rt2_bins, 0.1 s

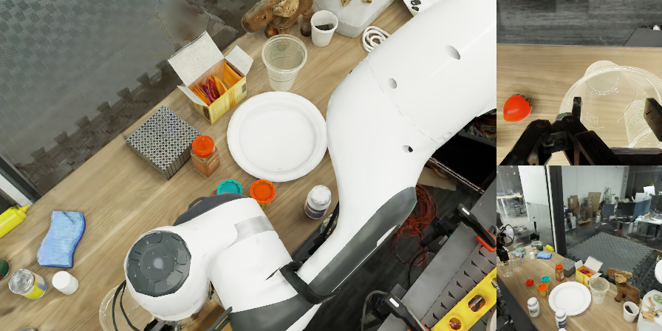R 442 394 136, -1 0 -100, -2 100 0, 58. Camera 289 415 989, 29 -29 -91, -71 -71 0

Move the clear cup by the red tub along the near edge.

0 128 128 128 128 128 128 72
